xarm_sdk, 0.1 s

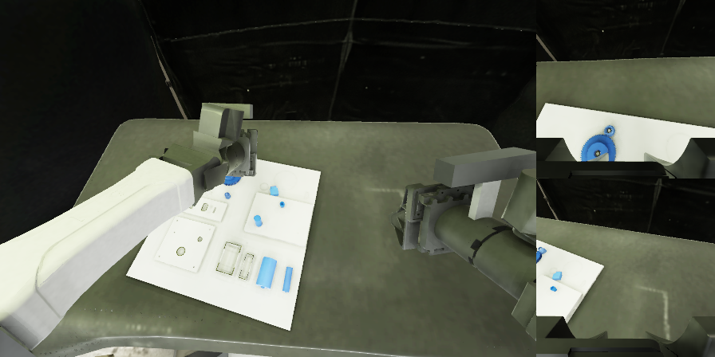R 332 -249 161, 78 11 -62, 15 -99 0, 48. L 506 65 84, 73 -10 -68, -12 -99 2, 46. Camera 189 -28 543, 51 5 -86, 1 -100 -5
right.set_servo_cartesian([332.2, -248.5, 160.9, 179.7, -51.7, 8.6])
right.set_gripper_position(554)
left.set_servo_cartesian([506.1, 64.6, 84.5, 178.6, -47.1, -5.9])
left.set_gripper_position(524)

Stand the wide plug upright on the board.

right.set_servo_cartesian([332.0, -248.4, 160.8, 179.8, -51.6, 8.5])
right.set_gripper_position(573)
left.set_servo_cartesian([484.1, 31.5, 79.8, 178.4, -36.1, 3.2])
left.set_gripper_position(512)
